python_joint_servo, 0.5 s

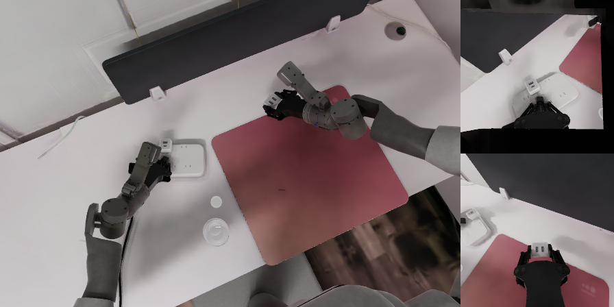R joints 55 59 -87 -88 77 15 -7, 542 -222 101, 66 34 -67, 46 -89 0, 43. L joints -24 35 44 -79 -29 24 -22, 521 108 41, 54 -58 -62, -73 -68 0, 0. Camera 190 53 1038, 27 -11 -96, -39 -92 0
right.servo_j([0.954, 1.026, -1.525, -1.537, 1.338, 0.257, -0.117])
right.gripper.move(0.043)
left.servo_j([-0.426, 0.605, 0.771, -1.372, -0.511, 0.410, -0.388])
left.gripper.move(0.000)

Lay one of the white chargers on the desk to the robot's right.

right.servo_j([0.768, 1.199, -1.398, -1.488, 1.474, 0.141, -0.196])
right.gripper.move(0.000)
